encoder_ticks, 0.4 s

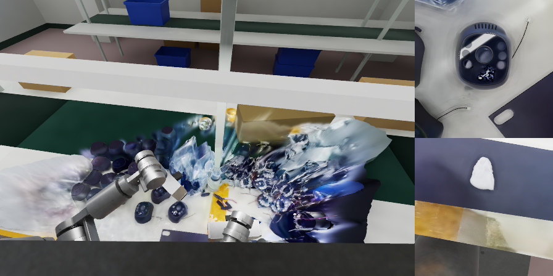R joints 103 -115 27 82 -5 -107 -120, 231 -74 202, 10 1 -99, 6 -100 0, 65. L joints -107 -101 146 -93 -6 99 -15, 397 134 227, 15 -15 -98, -69 -72 1, 82. Torso joints 166. Base. Camera 73 0 909, 66 1 -75, 1 -100 0
3216,740,2358,2985,1990,828,688,65,832,902,3704,990,1984,3177,1882,82,166,0,0,2048

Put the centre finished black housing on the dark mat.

3216,740,2359,2985,1990,828,688,64,832,902,3704,990,1984,3177,1882,82,138,0,0,2048
